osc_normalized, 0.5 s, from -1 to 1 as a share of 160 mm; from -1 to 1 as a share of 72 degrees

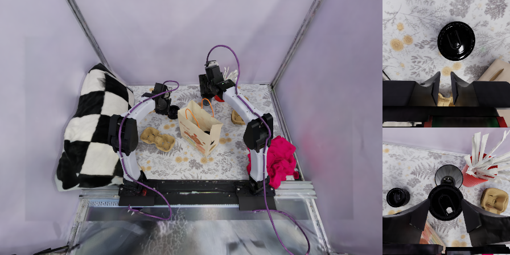R 514 -79 229, 80 12 -59, 16 -99 1, 68. L 432 184 100, 48 -12 -87, -23 -97 0, 23. Camera -184 4 957, 51 2 -86, 1 -100 -2

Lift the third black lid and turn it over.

[0.275, 0.100, -0.003, 0.022, -0.040, 0.000, 0.35, 0.342, -0.004, -0.090, 0.015, 0.060, -0.007, 0.45]
